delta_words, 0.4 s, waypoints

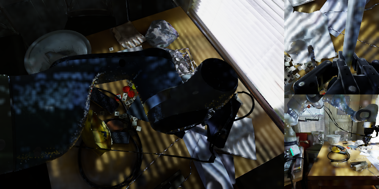R 135 613 197, 1 100 6, -50 6 -86, 19. Camera 749, 0 89 45, 100 1 0

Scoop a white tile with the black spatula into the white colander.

R right 28 up 2 near 6 tipnear 5 cw 3 tipright 7 close 19
